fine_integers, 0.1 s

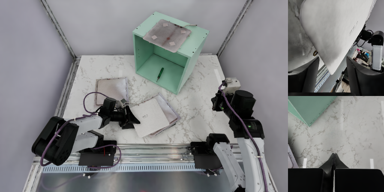R 206 -295 202, 88 6 -48, 8 -100 0, 0. L 125 102 44, 15 -83 -54, 17 -52 84, 51. Camera -162 50 838, 51 1 -86, 2 -100 0
20594,-29496,20241,-26671,-1034,-15877,0,12480,10171,4443,21266,2756,567,5078

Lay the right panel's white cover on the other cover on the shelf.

21184,-30242,22296,-26459,-119,-16741,0,14528,9899,5104,21241,3002,1433,5127
